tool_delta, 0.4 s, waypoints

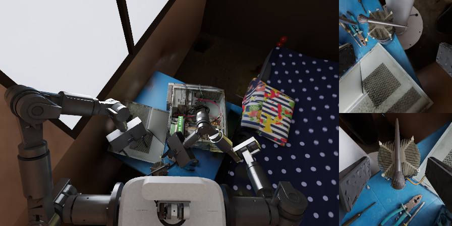R 7 1111 226, -53 79 -32, -43 7 90, 62. L -145 1006 260, 24 91 -33, -81 0 -59, 94. Camera 1339, 2 91 42, 100 -2 0

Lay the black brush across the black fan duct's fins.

R501501492500500500503 L500500500500500500500
